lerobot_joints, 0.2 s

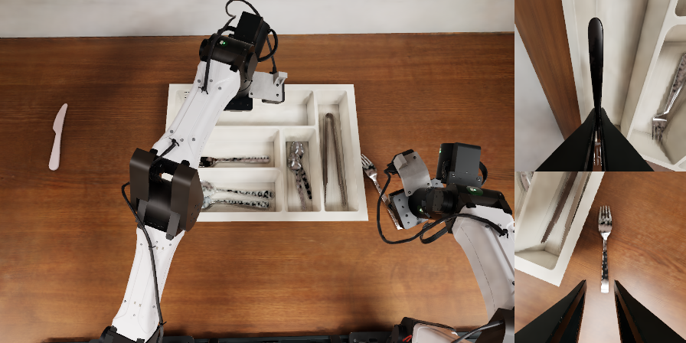R joints -11 78 44 -38 -12 -32, 281 -265 77, 33 15 -93, 38 -92 -1, 38. L joints -23 144 143 -71 -10 69, 522 64 96, 31 4 -95, -95 1 -31, 6. Camera 30 35 886, 37 -2 -93, -2 -100 1
{"right_j1.pos": -11.0, "right_j2.pos": 77.7, "right_j3.pos": 44.3, "right_j4.pos": -38.3, "right_j5.pos": -12.4, "right_j6.pos": -31.6, "right_grip.pos": 40, "left_j1.pos": -23.3, "left_j2.pos": 143.6, "left_j3.pos": 142.7, "left_j4.pos": -71.1, "left_j5.pos": -9.8, "left_j6.pos": 69.1, "left_grip.pos": 7}

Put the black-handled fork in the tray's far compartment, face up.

{"right_j1.pos": -12.0, "right_j2.pos": 79.0, "right_j3.pos": 43.7, "right_j4.pos": -38.0, "right_j5.pos": -11.2, "right_j6.pos": -33.5, "right_grip.pos": 41, "left_j1.pos": -23.7, "left_j2.pos": 144.2, "left_j3.pos": 143.5, "left_j4.pos": -71.0, "left_j5.pos": -10.5, "left_j6.pos": 69.3, "left_grip.pos": 0}
